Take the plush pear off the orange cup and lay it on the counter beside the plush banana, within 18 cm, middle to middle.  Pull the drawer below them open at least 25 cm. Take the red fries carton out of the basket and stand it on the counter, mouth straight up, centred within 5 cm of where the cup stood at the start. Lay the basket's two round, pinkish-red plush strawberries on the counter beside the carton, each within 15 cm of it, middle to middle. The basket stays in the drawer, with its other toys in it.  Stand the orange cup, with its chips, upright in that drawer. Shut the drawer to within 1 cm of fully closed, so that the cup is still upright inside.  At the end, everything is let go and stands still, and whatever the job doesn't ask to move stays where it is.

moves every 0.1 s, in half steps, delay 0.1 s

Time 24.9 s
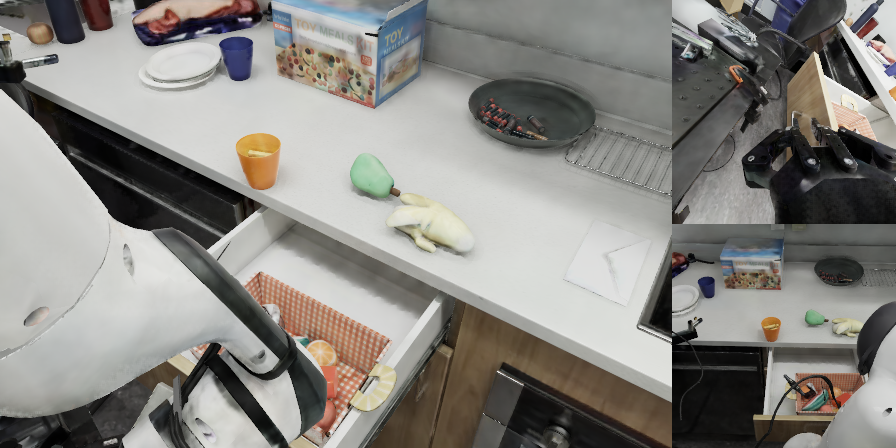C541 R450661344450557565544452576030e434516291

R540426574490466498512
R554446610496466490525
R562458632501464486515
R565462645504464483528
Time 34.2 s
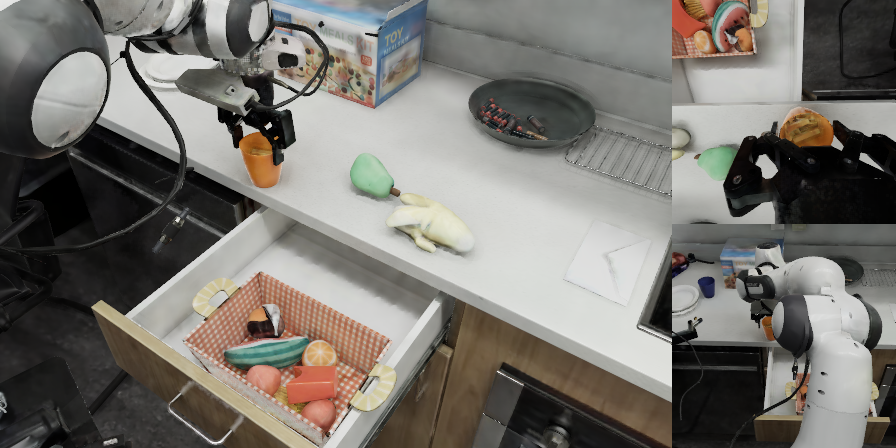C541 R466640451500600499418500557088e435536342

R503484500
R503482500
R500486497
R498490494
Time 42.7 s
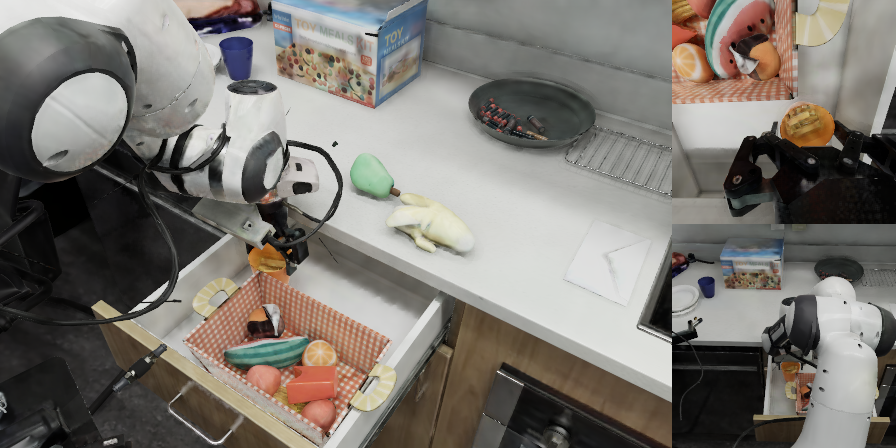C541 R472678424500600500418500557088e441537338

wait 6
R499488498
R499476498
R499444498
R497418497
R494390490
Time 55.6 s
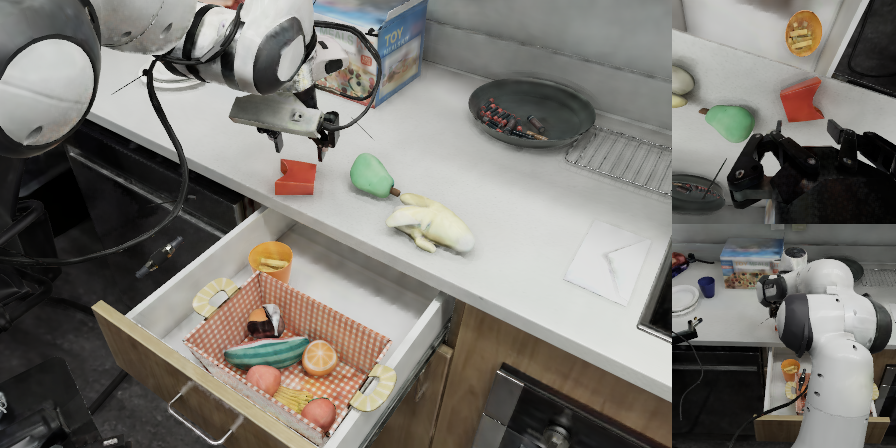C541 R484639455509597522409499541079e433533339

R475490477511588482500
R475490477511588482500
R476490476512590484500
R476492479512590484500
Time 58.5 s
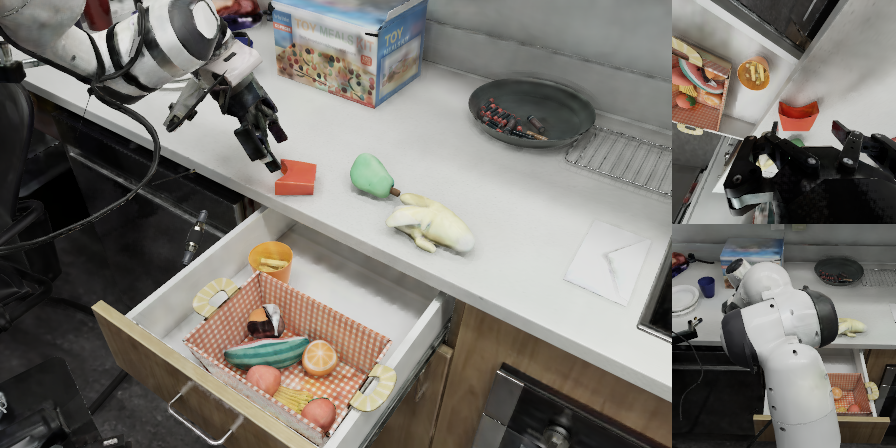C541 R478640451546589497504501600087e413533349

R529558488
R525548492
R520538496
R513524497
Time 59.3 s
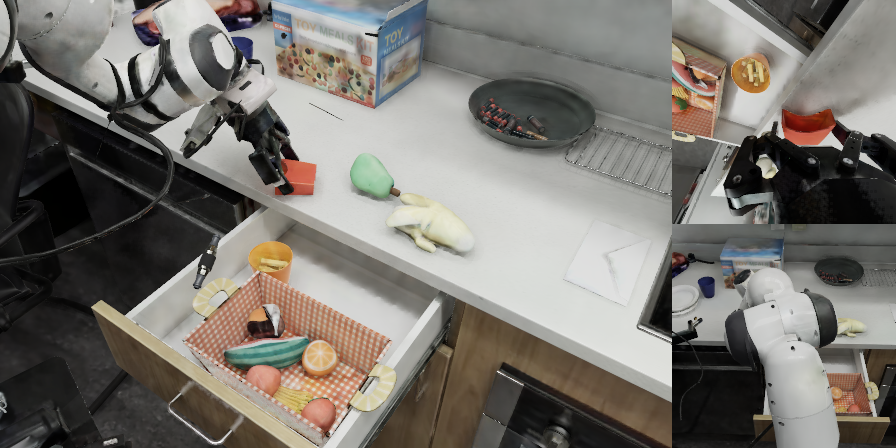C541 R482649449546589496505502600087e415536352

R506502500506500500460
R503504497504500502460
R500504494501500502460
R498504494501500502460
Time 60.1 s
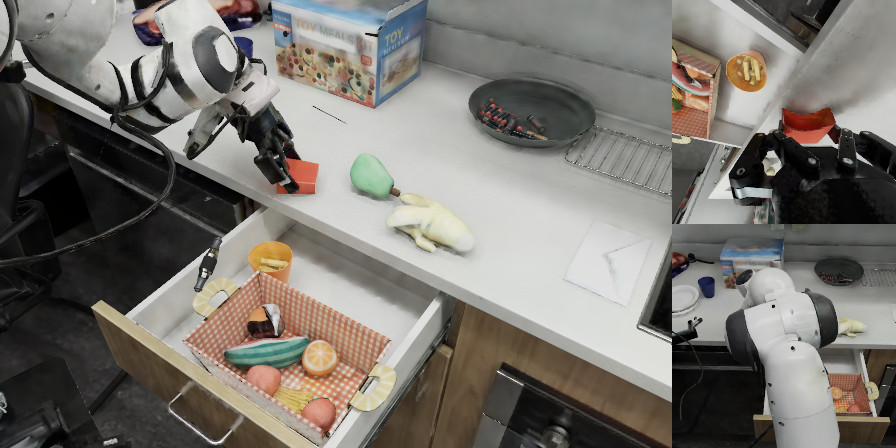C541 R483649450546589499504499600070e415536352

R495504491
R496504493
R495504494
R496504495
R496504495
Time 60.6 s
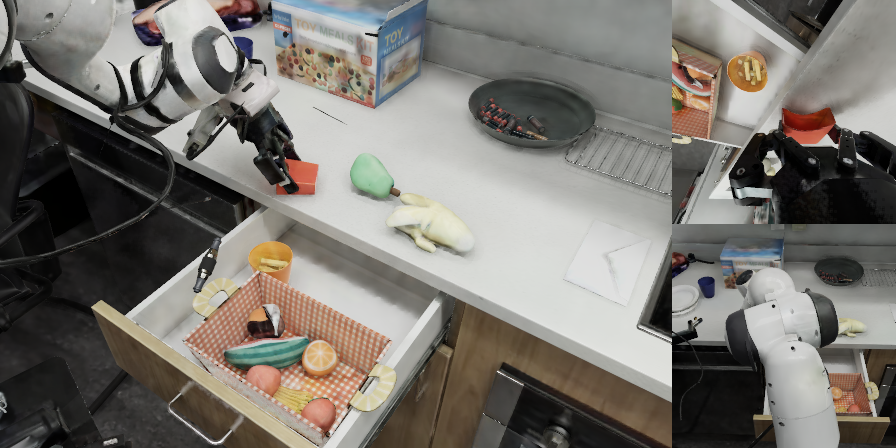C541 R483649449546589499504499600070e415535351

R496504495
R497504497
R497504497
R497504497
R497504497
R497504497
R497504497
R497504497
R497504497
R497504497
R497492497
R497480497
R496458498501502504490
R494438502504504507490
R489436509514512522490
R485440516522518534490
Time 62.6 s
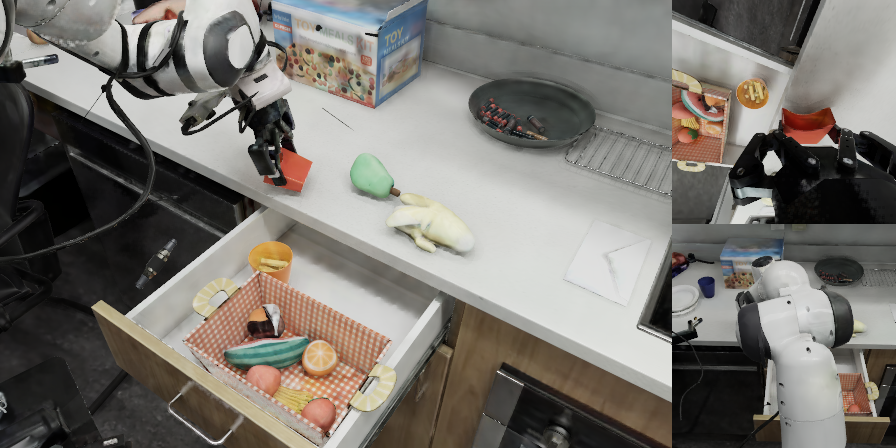C541 R478643449516598507527489596070e421531345

R481464533551540570490
R482462534552542569490
R482462534552542569490
R485462534552542569490
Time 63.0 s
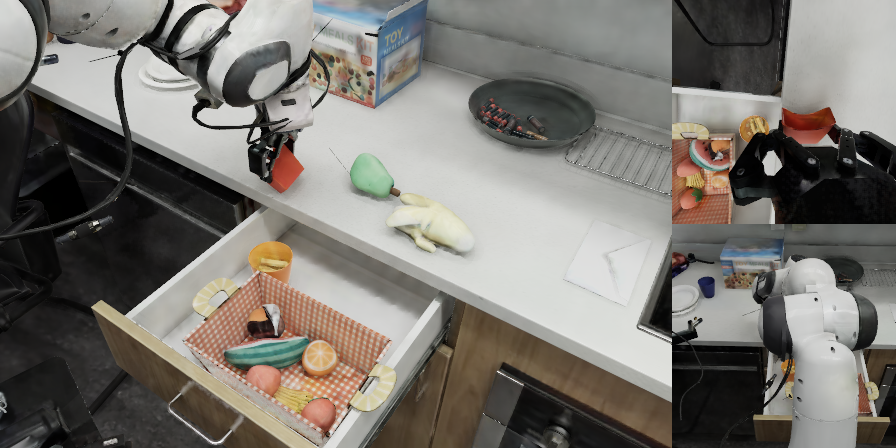C541 R473642451482594529553484583070e429530339

R486460533552544569490
R492462533551546567490
R499464533548542561490
R504468531543540555490
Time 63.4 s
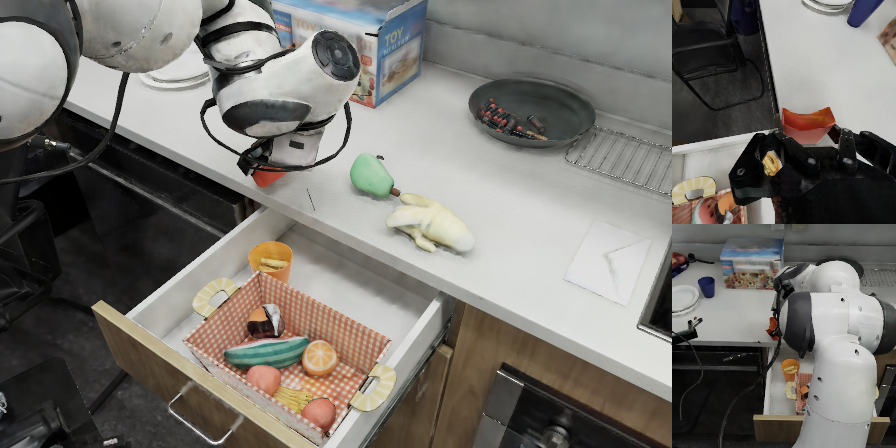C541 R467640453460573555575491566070e437530333

R508476530537532545490
R509480529531526539490
R517490528524518527490
R522502526519512515490
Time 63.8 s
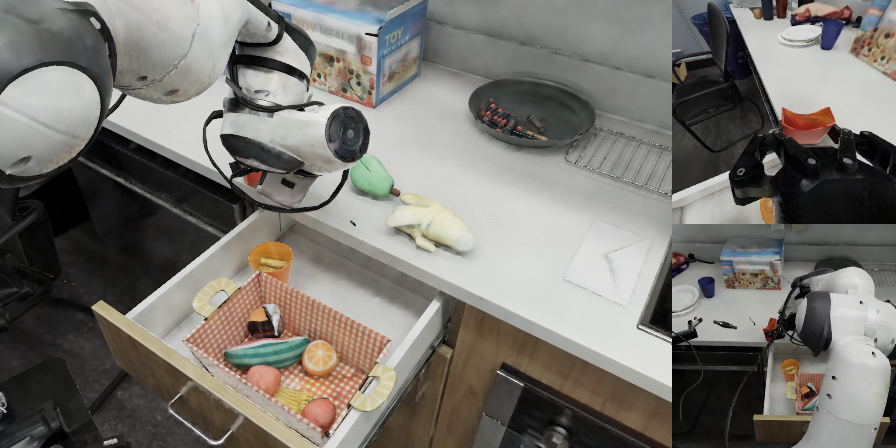C541 R465641454455556570584500554070e442532331

R527504524515508508490
R528500523511506504490
R530498522510506502490
R530498522508504501490
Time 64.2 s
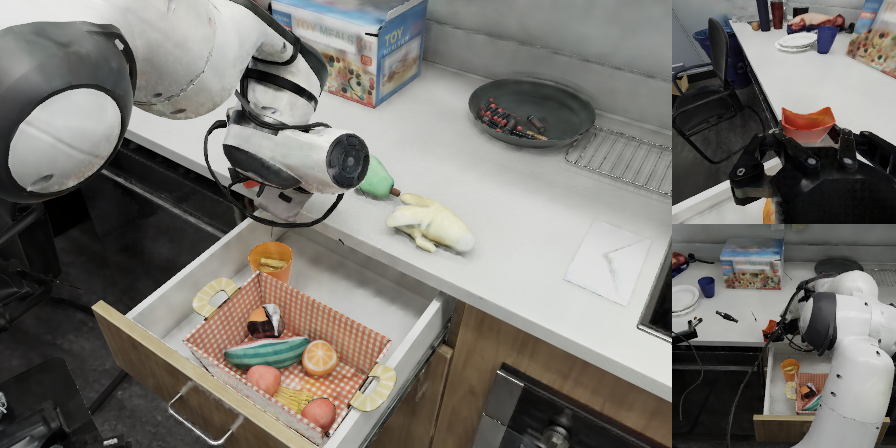C541 R464642455455553572585502552070e444534330

R530498522508504501490
R531498521507504499490
R531498521506504500490
R531498521506504500490
R530498519506504500490
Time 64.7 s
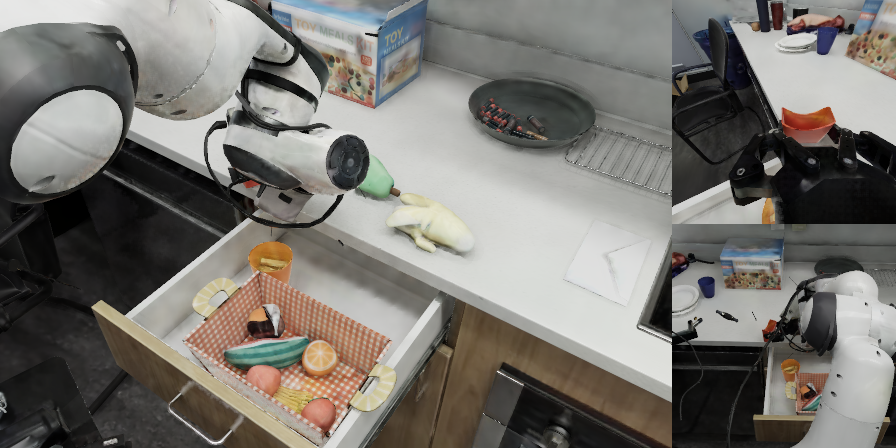C541 R465642455455552573585501552070e445534331

R524498516506504500490
R522498513504504499490
R516498510
R514498507
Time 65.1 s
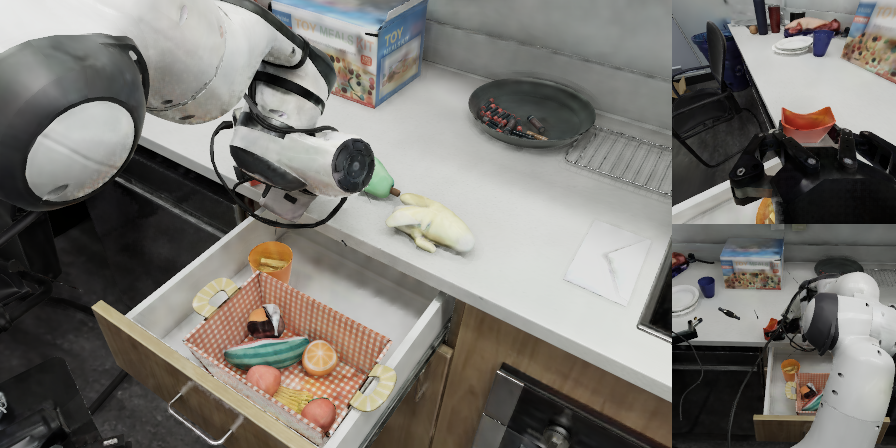C541 R467642457455550574586501551070e446536331

R510498505
R507498502
R504498502
hold
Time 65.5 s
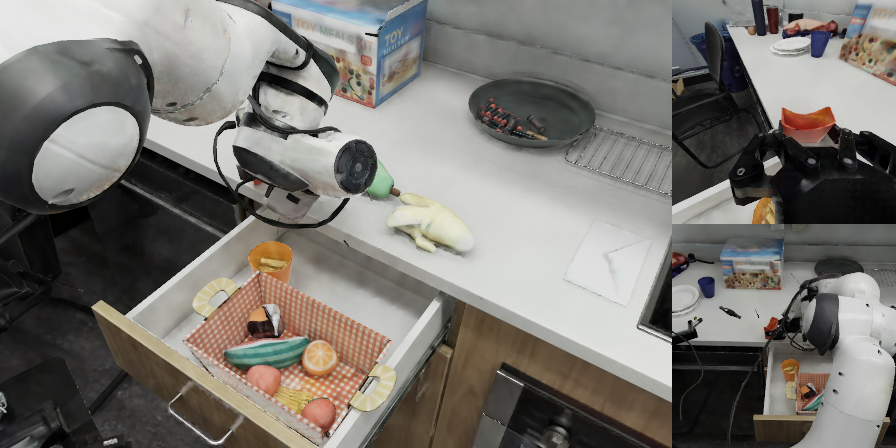C541 R468642457456550575586500551070e446536331

hold
hold
hold
hold
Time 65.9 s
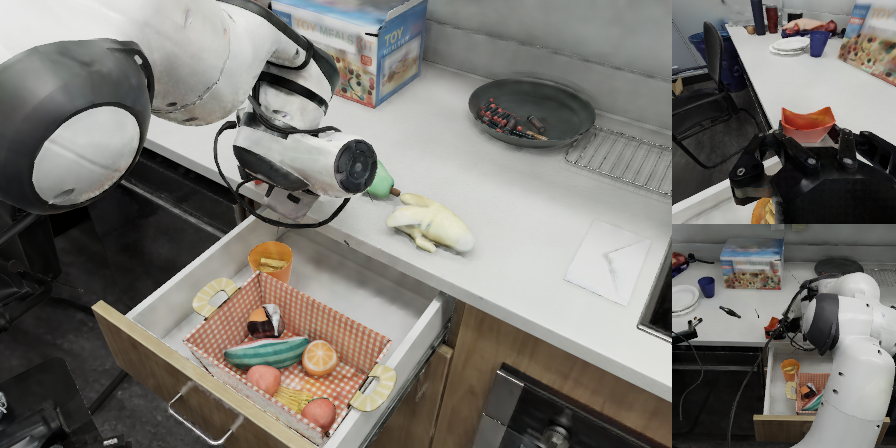C541 R468642458456550575586500550070e446536331

R497498500500500500518
R497498500500500500518
R497498500500500500518
R497496500501500502512
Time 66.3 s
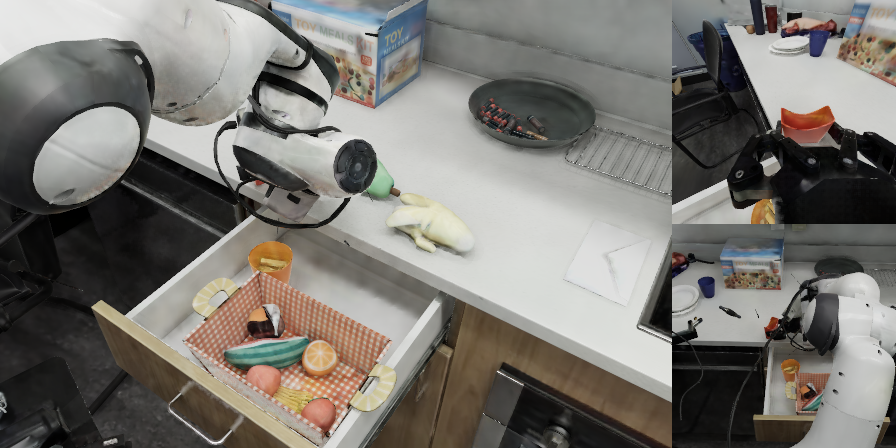C541 R468643457457551575587500550086e446536331

R497494500
R497494500
R496496498
R496496498
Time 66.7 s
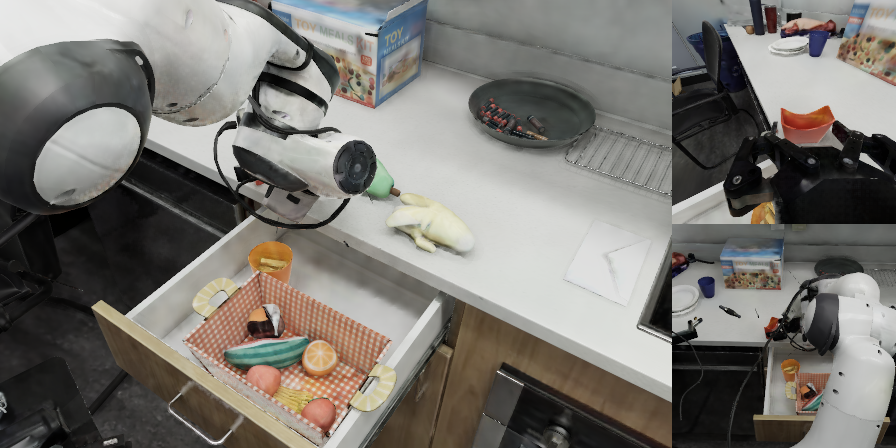C541 R468642458457550575587500550088e446536331

R497496497
R497496497
R497496497
R497496497
R504490489
R508484479
R520472459
R528460441
R538438419
R545420402
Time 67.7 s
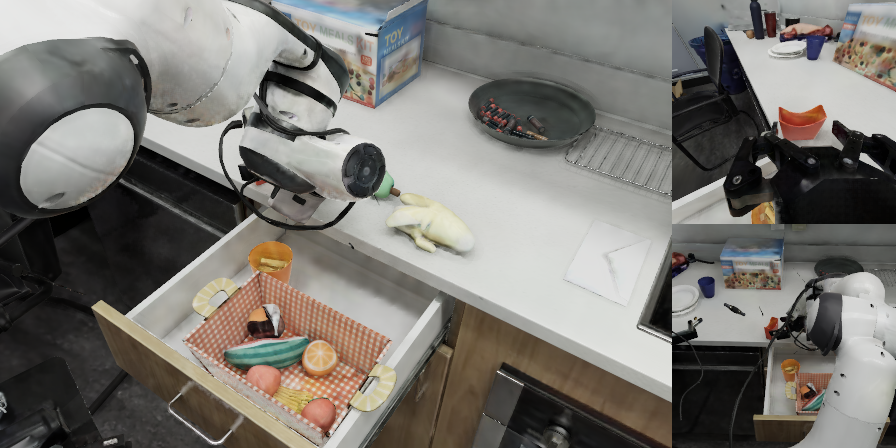C541 R472638453457548576587500549088e446533327

R543422394490492495500
R536430389482486492500
R526464387470474487500
R520492389460466482500
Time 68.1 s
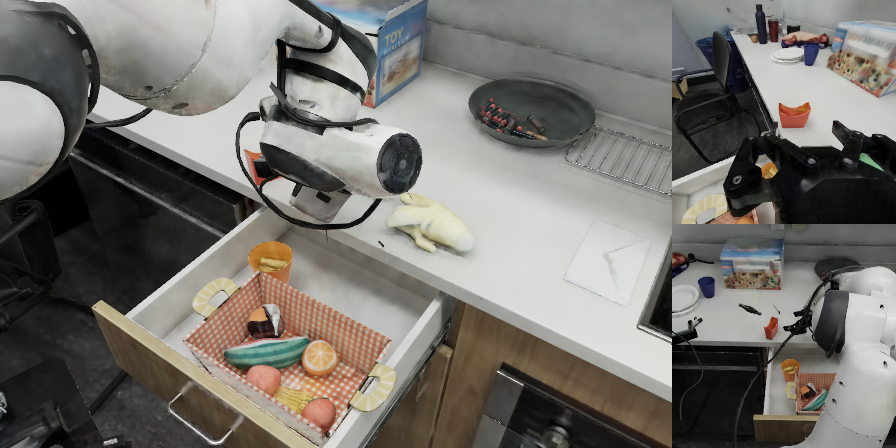C541 R480627440454551573584498554088e443527321

R520516387452456478492
R529526390446452475492
R538530392444450472491
R544532395442450471500
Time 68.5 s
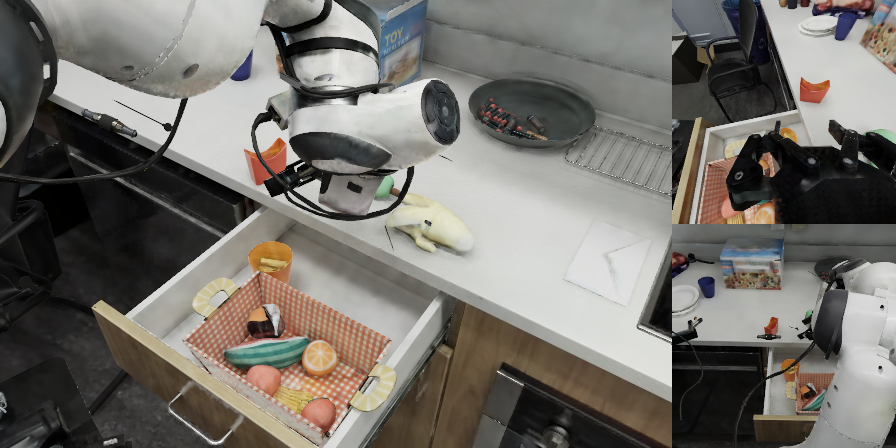C541 R482629422447570547568503573079e441525319

R548532397442450471494
R551536400442450471500
R556538400444448469493
R560540402444448469500
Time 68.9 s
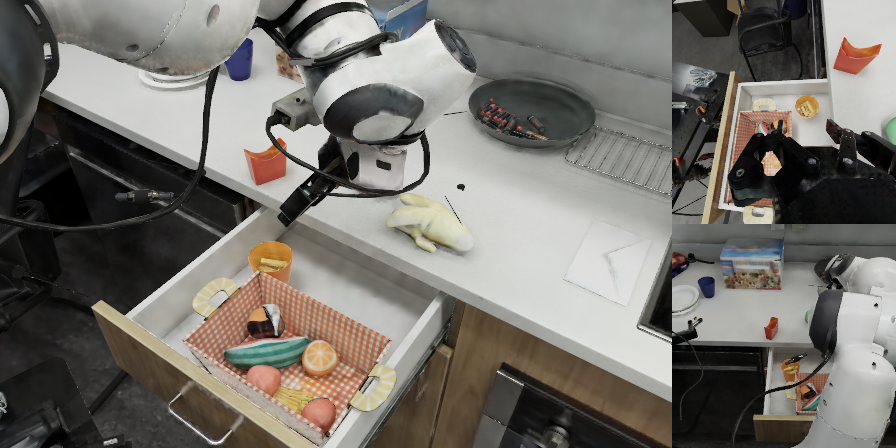C541 R487633405450586512547516587073e441526321

R560538402444448469493
R563536402445448468500
R562538401445448468494
R561540399447446467500
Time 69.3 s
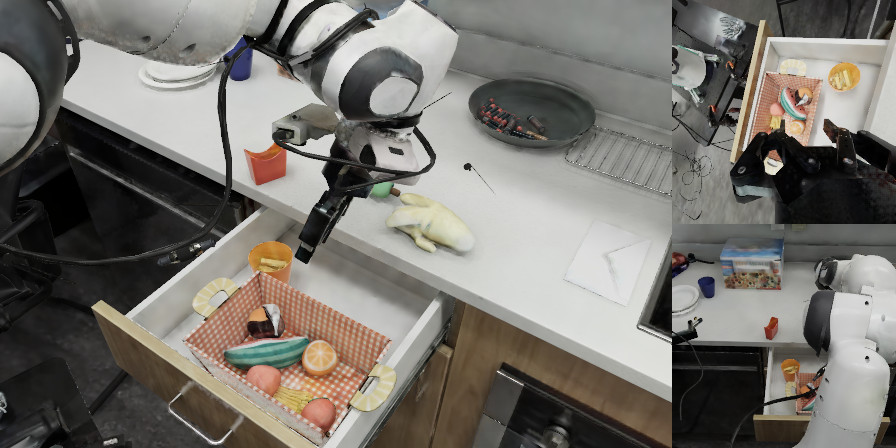C541 R492638389463590477527534590065e441528326

R552562399454452471500
R542584399460458476500
R526610405473470481500
R518626415484478485500
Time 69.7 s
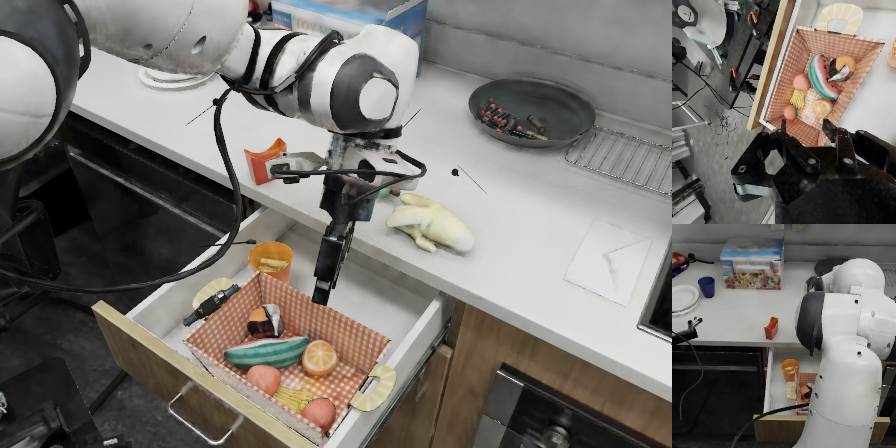C541 R496649374479586453513551585063e440530330

R512618431492486488500
R511602445496490490500
R512572465496492490500
R514548480499492490500
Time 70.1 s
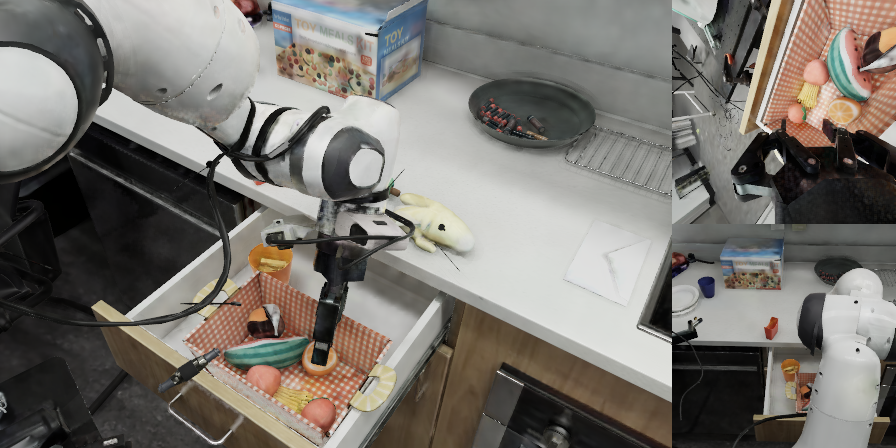C541 R495665364481584449510553584063e442533331

R517526493499494490500
R521512500499494490500
R523504502498494489500
R524504503498494489500
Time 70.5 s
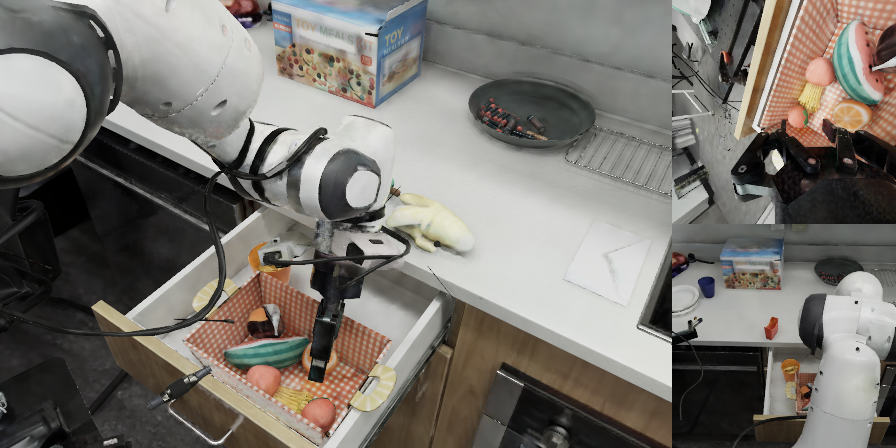C541 R494668362481584449510553584063e443533331

R522504504499494490500
R522504504499496490500
R517504504499496490500
R511504504499498493500
R504502502
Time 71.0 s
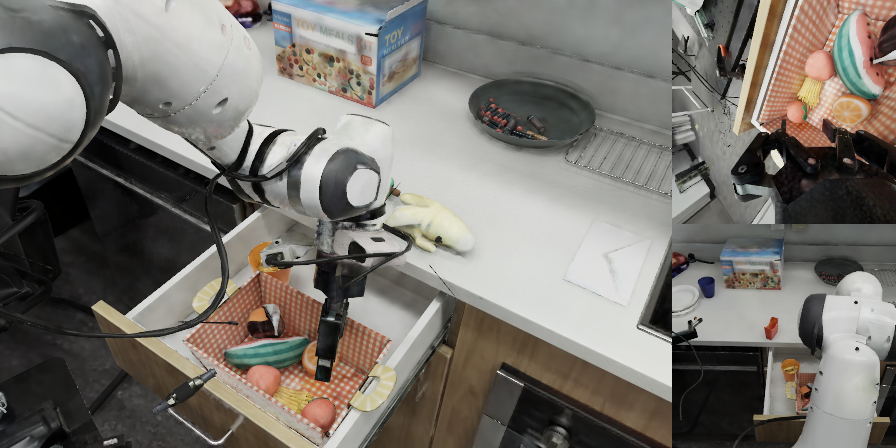C541 R497668363486585449510553584063e443533332

hold
hold
hold
hold
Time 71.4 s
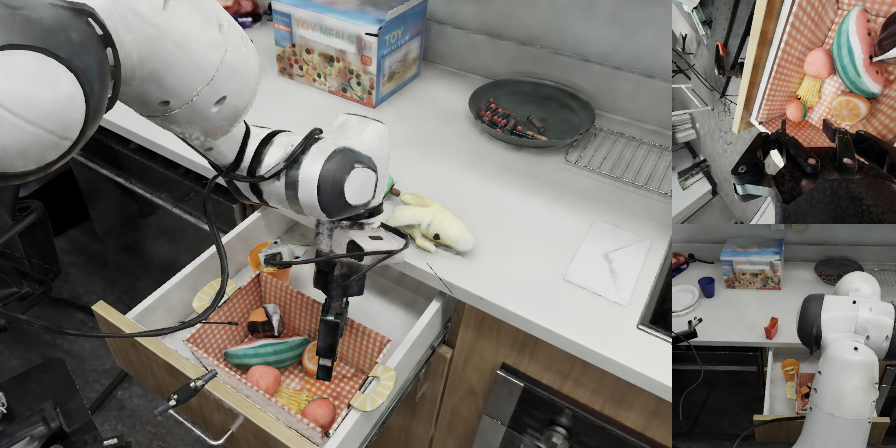C541 R497669363487584448510553584063e443534332

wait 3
R498510494498498501500
R497520487
R493538477496494501500
R492552467494492502500
R491556465494492502500
R492554467496494501500
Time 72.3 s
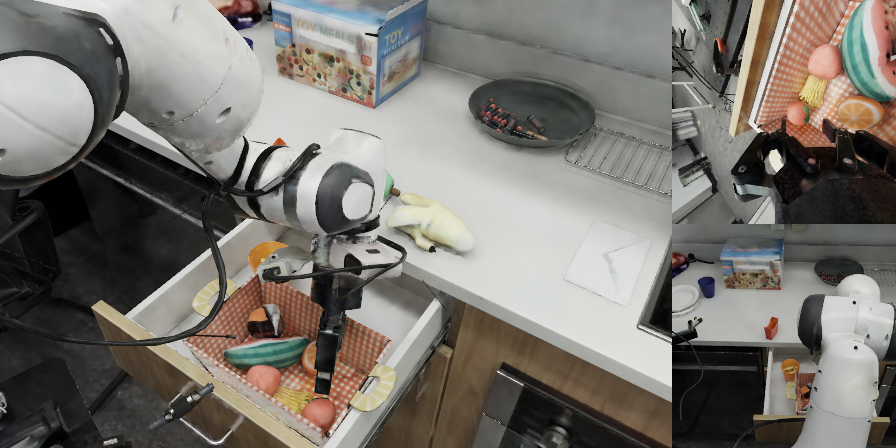C541 R496675359487583446507555583063e444535333

R493548471
R495542473
R496534477
R497528481
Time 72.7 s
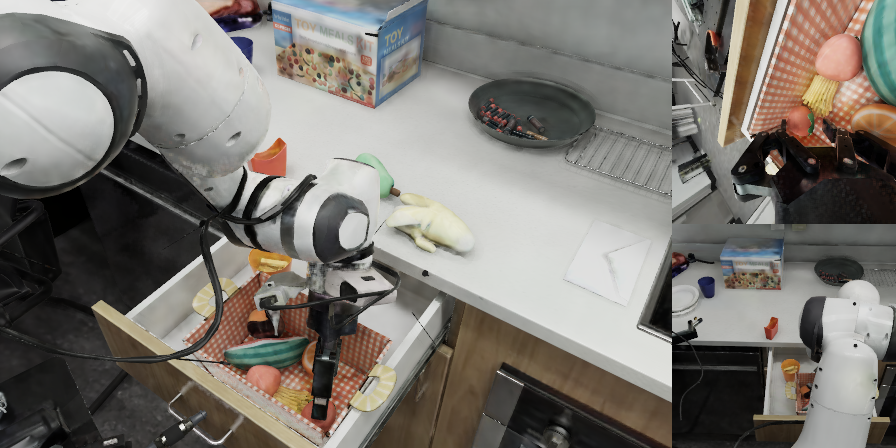C541 R495682354488583445506556583063e446537334

R498516489
R499508493
R499506496
R499506496
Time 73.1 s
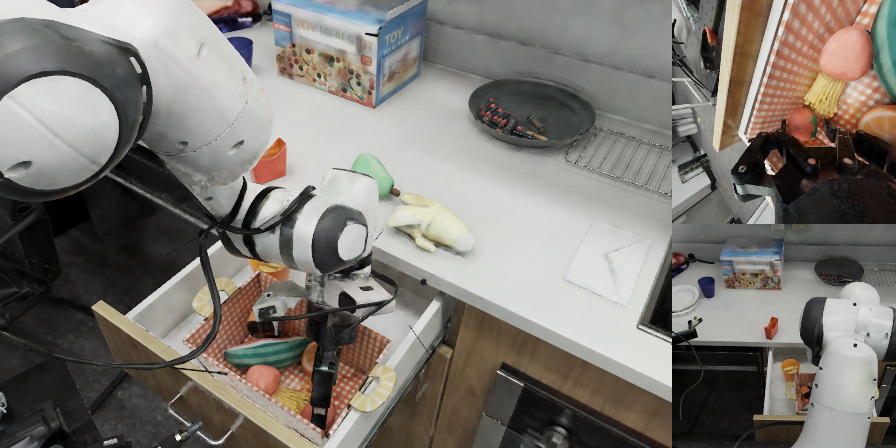C541 R495683353488583445506556583063e446538334

R499506496500502500460
R499506496500502500460
R499506496500500500460
R499502498500500500460
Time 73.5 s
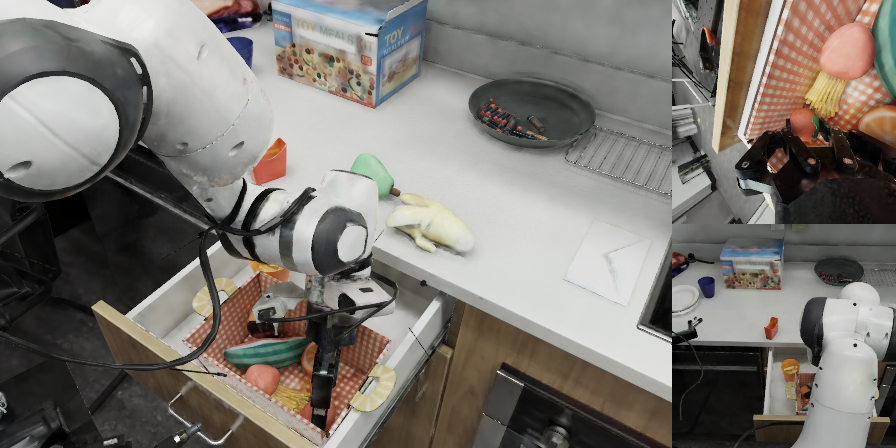C541 R494684352488583445506556583039e446538334

R501500502500500500460
R500498503500500500463
R501498504500500500463
R500498503500500500463
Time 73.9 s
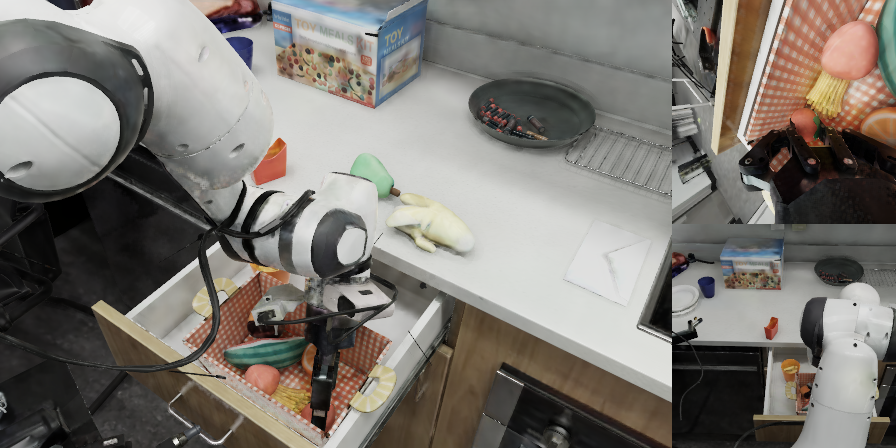C541 R494684352488583445506556583037e446538334

hold
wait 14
R504488505
R505480512
R508452525
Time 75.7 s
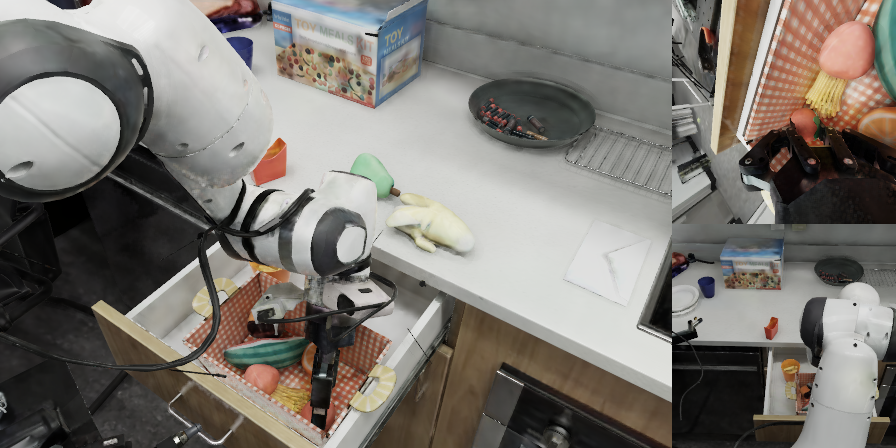C541 R495684353489583445506555583037e446538334

R508426536
R508386552
R506356561
R502338572
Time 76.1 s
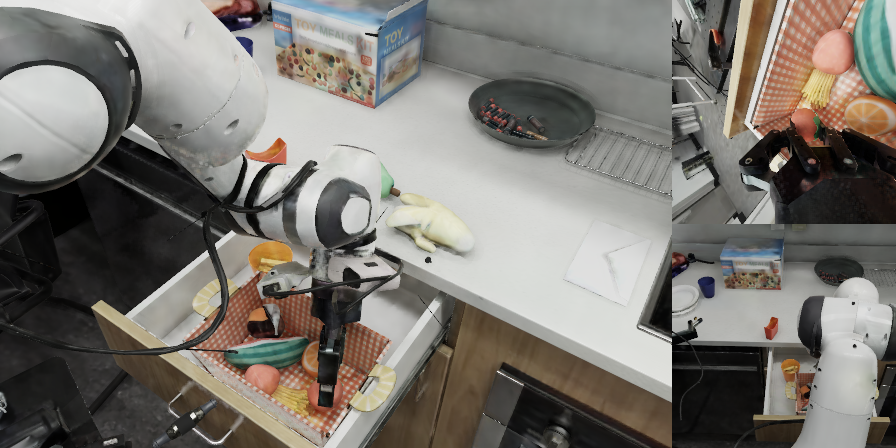C541 R498672360491582444507557582037e443535333

R502332578504500507490
R497346593511496509490
R494362609516494510490
R487398628524488509490
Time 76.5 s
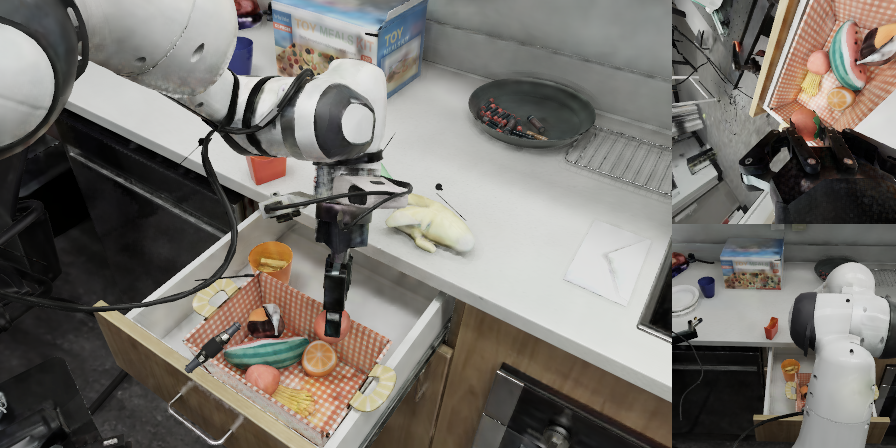C541 R500647373492584446507554584037e437530332

R483426642529484509490
R479452652532480509490
R477468656535478509490
R481478660539476508490
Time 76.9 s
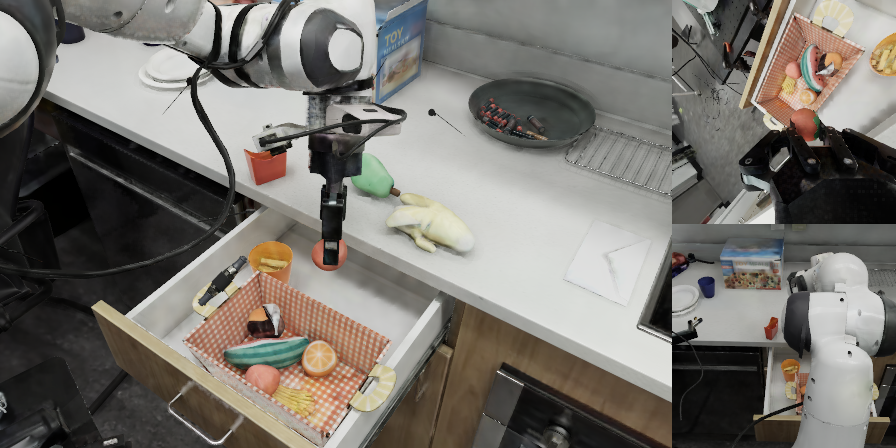C541 R498636394497591458499542591037e434529333

R485484665541476507490
R489488667541474507490
R490488668541474507490
R489488669541474507490
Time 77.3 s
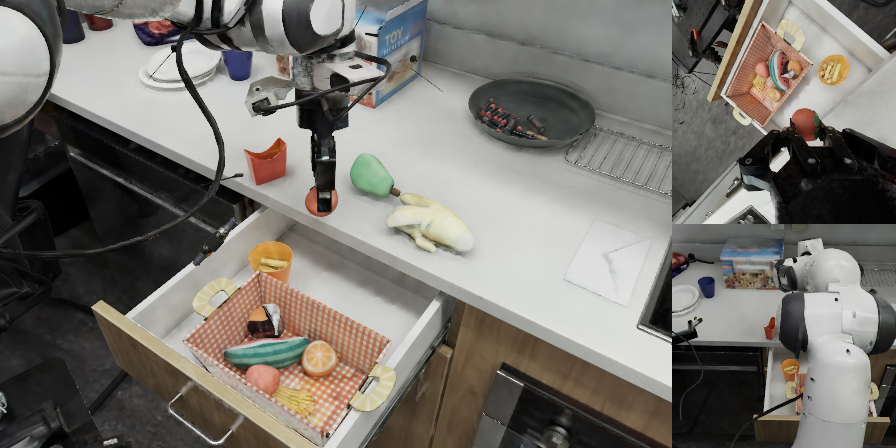C541 R495631418501597477488523597037e434530336

R489488669541476507490
R491504660535478507490
R494520651529480506490
R498554637519486507490
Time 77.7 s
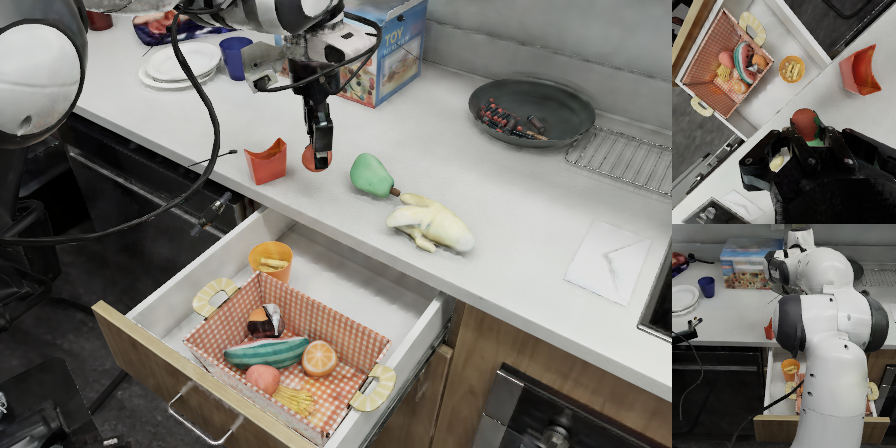C541 R493628440503600494478507597037e435536342

R498582629514490507490
R503596606509494508490
R506598585507496508490
R510580557505498506490
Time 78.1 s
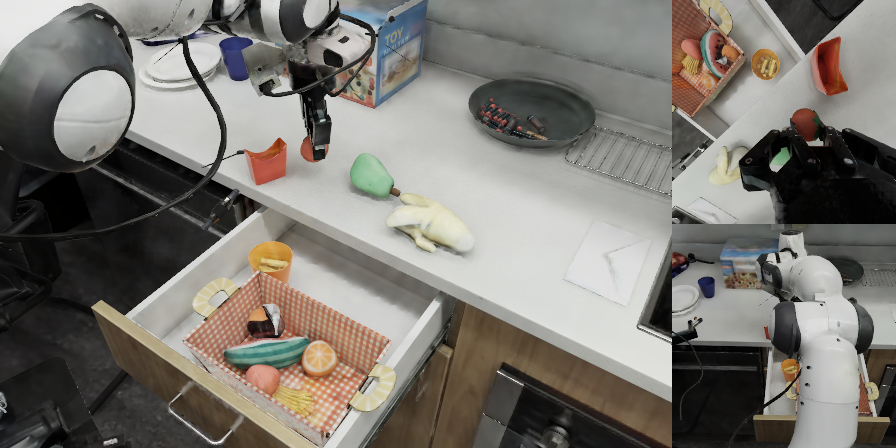C541 R491638454501600498474502597037e437546349

R512558538505498503490
R511534525
R509516516
R505508512501496502533
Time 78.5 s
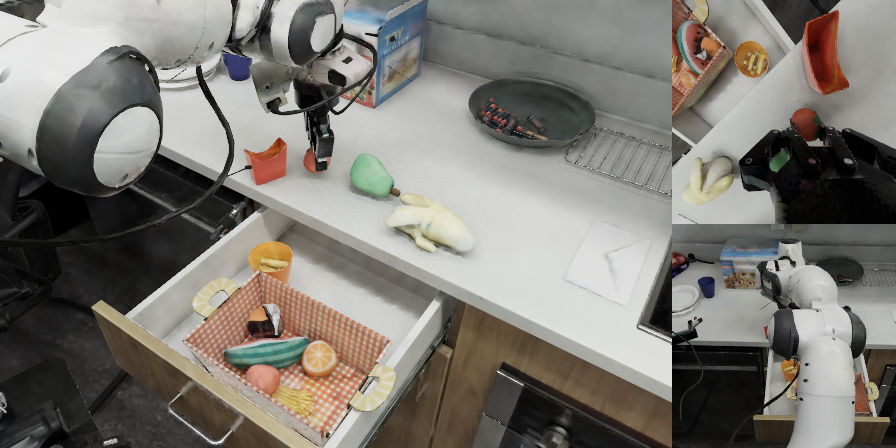C541 R492645458501600499475501597037e439554353

R504508510501496502533
R501510507501496502533
R500512503500498503525
R498510501500498503516
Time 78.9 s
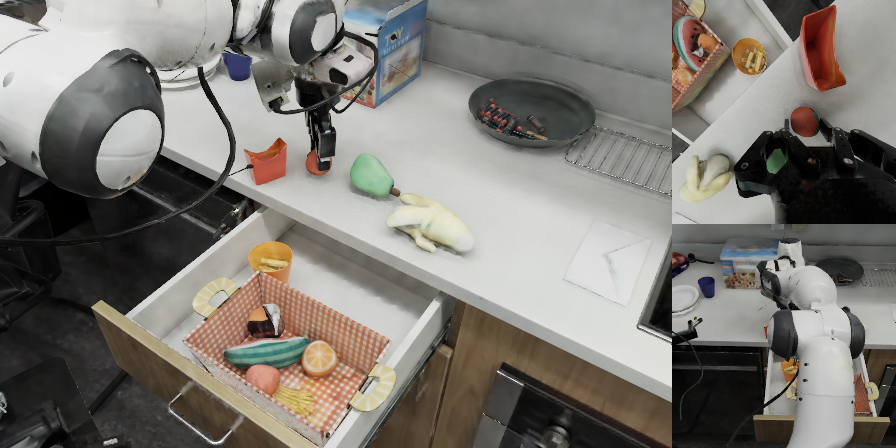C541 R493645459501600500474501597063e439555354

R500504500500500503506
hold
hold
R497498497
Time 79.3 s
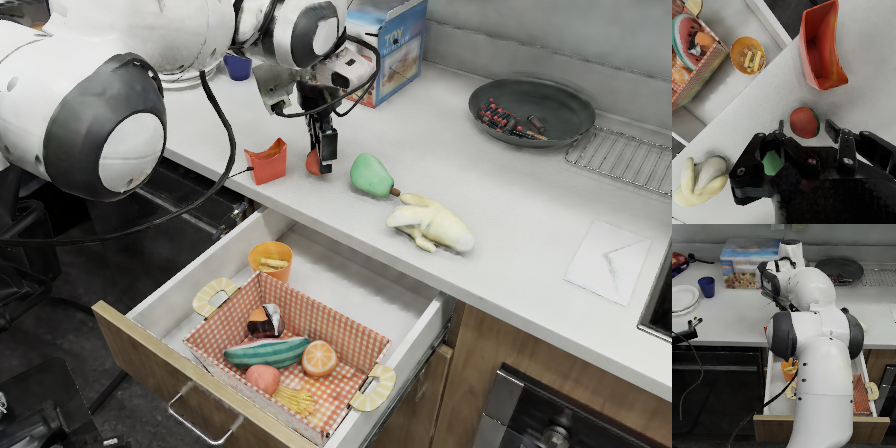C541 R493646459500600500474500596070e439556354

R497498497
R497500497
hold
hold
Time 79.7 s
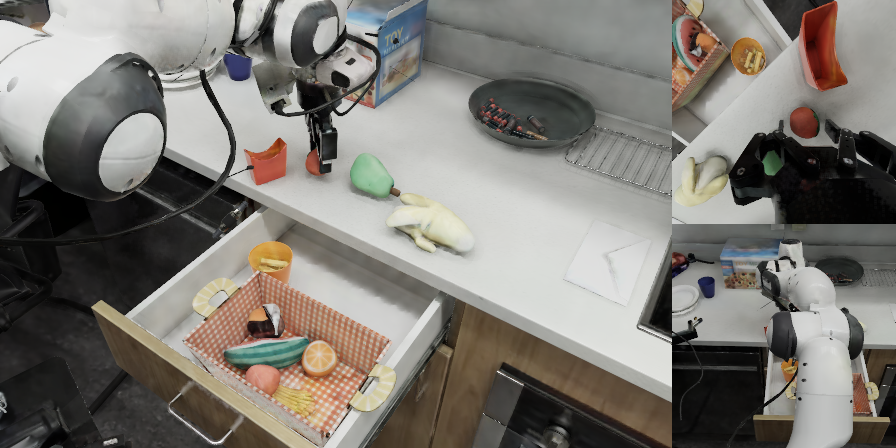C541 R493646459500600500474500596070e439556354

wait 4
R500488500
R500476500
R500446500
R499420498
R495414491502496499500
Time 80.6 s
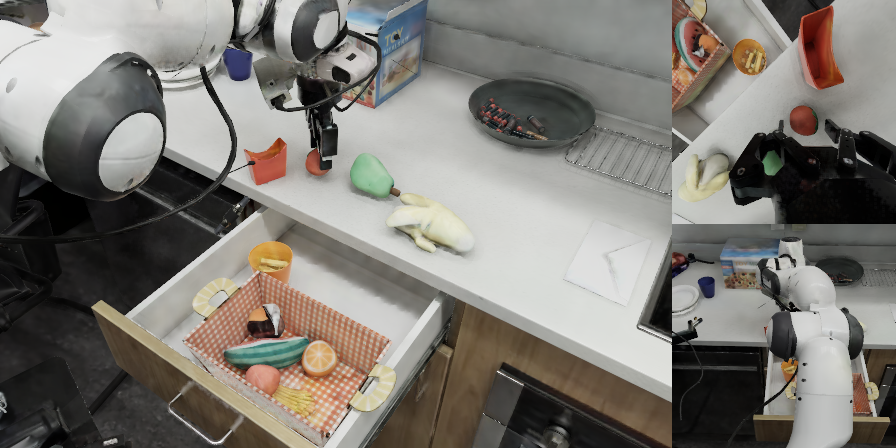C541 R493642459500600500474500597070e438555354

R493418483
R485448452499486498500
R477476425496480498500
R467502383493468498500
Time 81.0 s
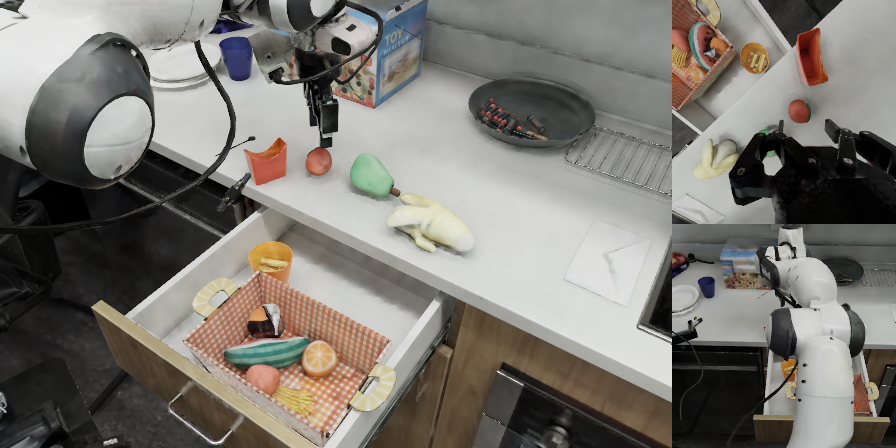C541 R493632458501600500469500595070e437549351

R459512353493462498500
R451516328495456497500
R442514312495452497500
R431516300493448495500
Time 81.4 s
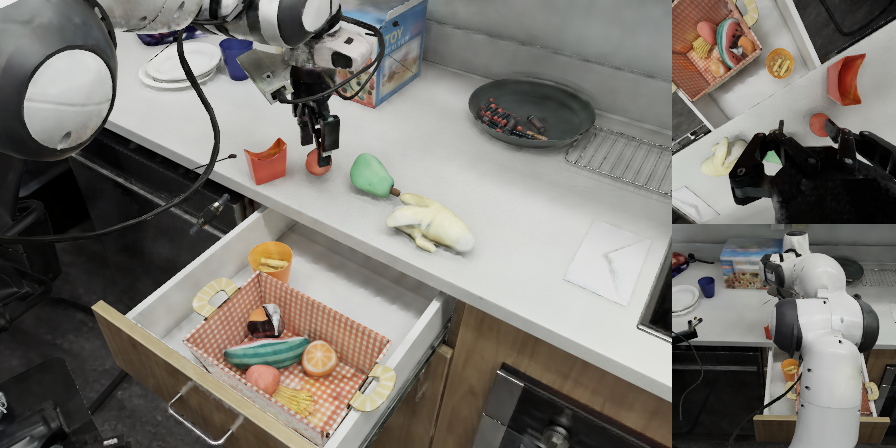C541 R491634442501600498452503588070e434536341

R423524294492448494500
R422526295492446494500
R427520301495446491500
R434514306496446490500
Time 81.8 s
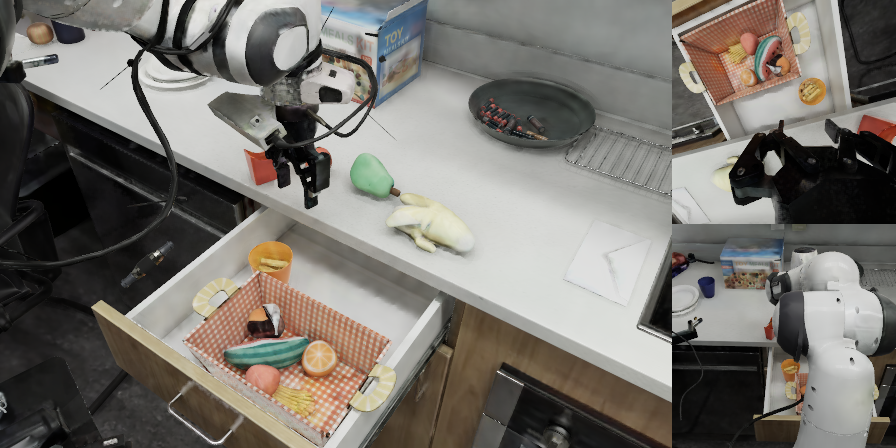C541 R483638416501600493432506573070e427522327

R438510310498446489500
R439510312498446489504
R442510315497446487500
R449526329497450487500
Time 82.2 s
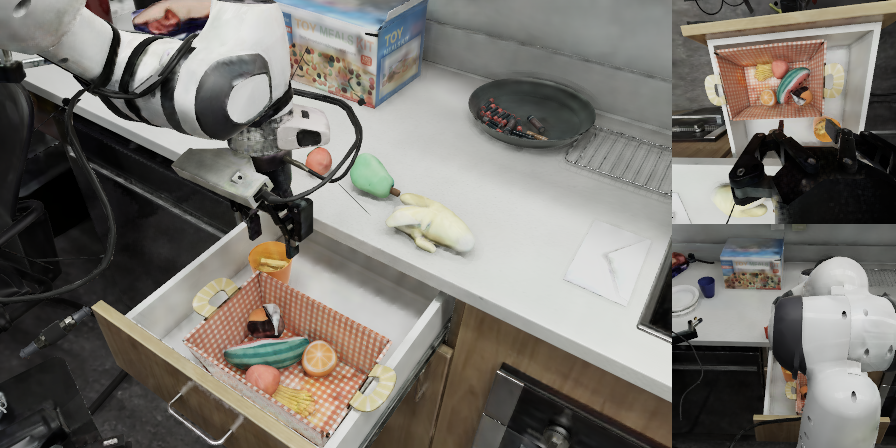C541 R476642391503600491416507554074e417513315

R458542343499452487500
R473572375499462487500
R485596401501470489500
R496602437501478492500
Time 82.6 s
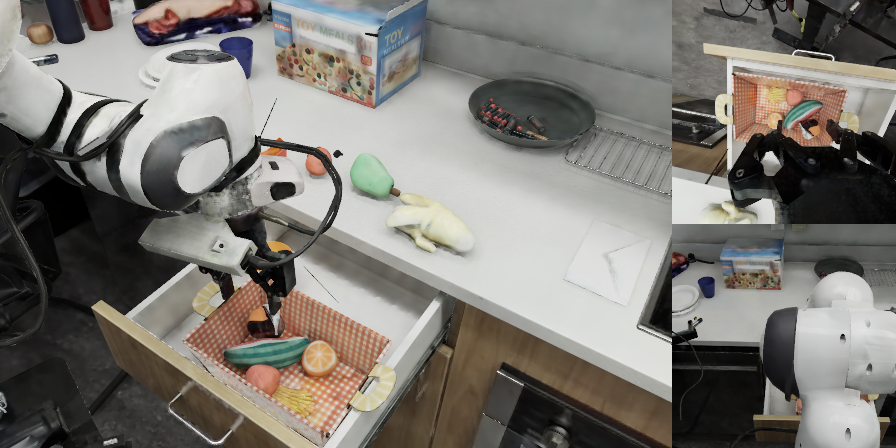C541 R471651372508599490409511539074e412510308

R501600465502484493500
R505578488503490495500
R504558499505494496500
R502532506505496496500
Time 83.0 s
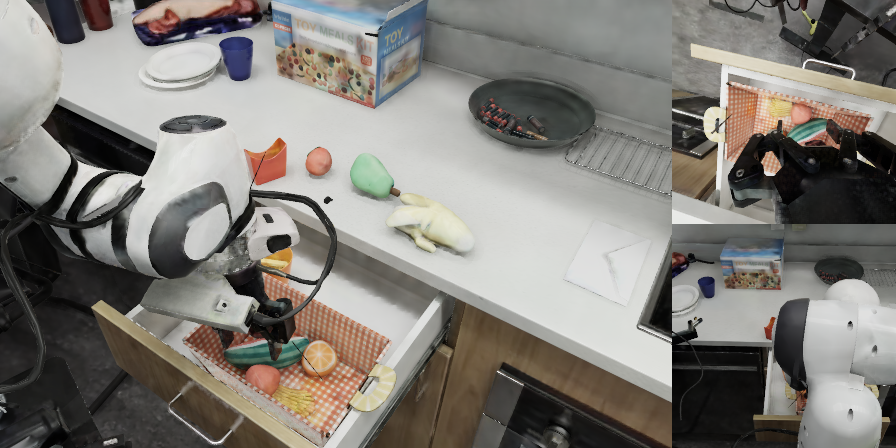C541 R471664366509599490407512534074e418512311

R502512509503496495500
R504500510503496495500
R505496512503496495500
R504496510503496495500
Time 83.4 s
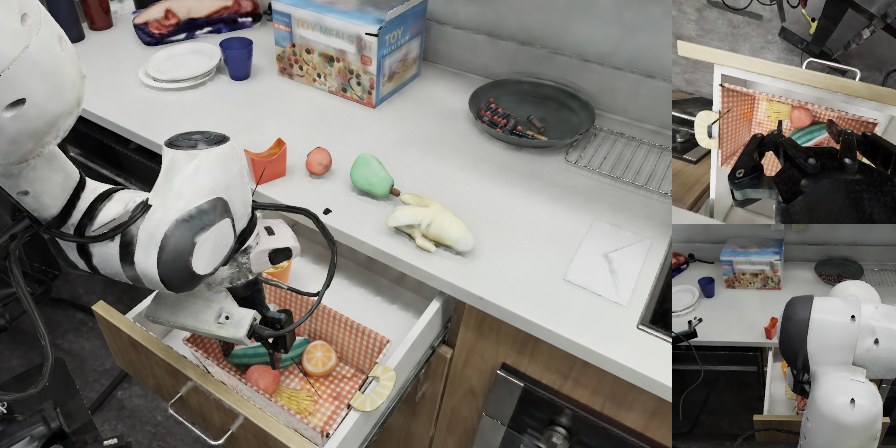C541 R471666366509599490407511534074e420513313

R504496510503496495500
R501498507503498495500
R500498506
hold
